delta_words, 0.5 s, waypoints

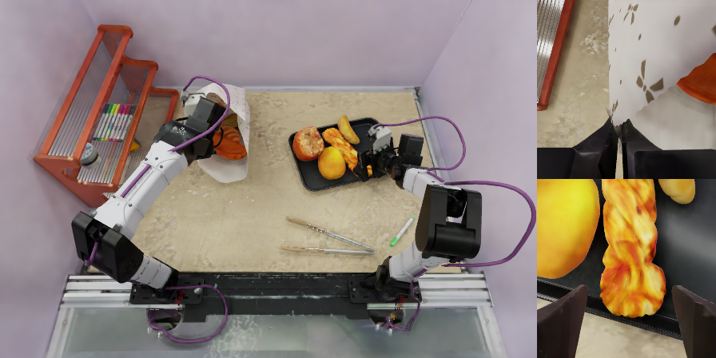R 318 915 542, -40 62 67, 86 2 50, 78. L -191 749 488, -27 73 63, 96 13 26, 4. Camera 977, 0 88 47, 100 0 0

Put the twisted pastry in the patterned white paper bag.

R left 3 down 21 away 9 tipaway 1 ccw 1 close 1 L right 17 down 65 near 19 tipaway 16 ccw 4 tipleft 3 close 4
